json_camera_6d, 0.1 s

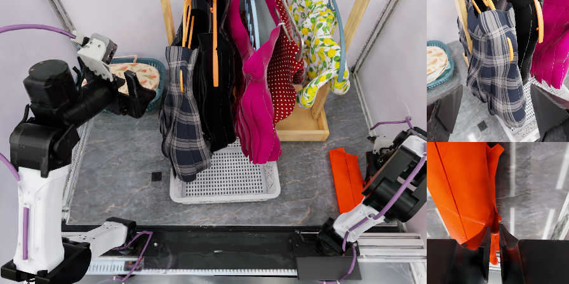R 510 137 962, -8 37 93, 99 10 4, 9. L -175 -124 649, 50 -59 63, 86 37 -34, 85. Camera 969, -3 -51 -86
{"right": {"position": [0.510, 0.137, 0.962], "rotation": [0.079, -0.925, 0.372, 0.994, 0.103, 0.045], "gripper": 0.009}, "left": {"position": [-0.175, -0.124, 0.649], "rotation": [0.034, -0.712, -0.701, 0.864, 0.373, -0.337], "gripper": 0.085}}

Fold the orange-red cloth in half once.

{"right": {"position": [0.528, 0.136, 0.969], "rotation": [0.064, -0.931, 0.358, 0.998, 0.054, -0.037], "gripper": 0.000}, "left": {"position": [-0.175, -0.124, 0.649], "rotation": [0.034, -0.712, -0.701, 0.864, 0.373, -0.337], "gripper": 0.085}}
